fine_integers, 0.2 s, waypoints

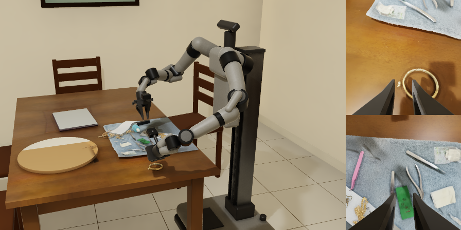R 439 -29 155, 0 50 -87, 100 0 0, 22. L 491 243 63, 14 -76 -64, -98 -18 -1, 21. Camera 916 1697 819, -32 -88 -34, -94 34 0
43921,-2886,15483,-19238,-19272,-5132,2160,49113,24302,6300,18652,-15684,8858,2117

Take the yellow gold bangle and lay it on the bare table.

done
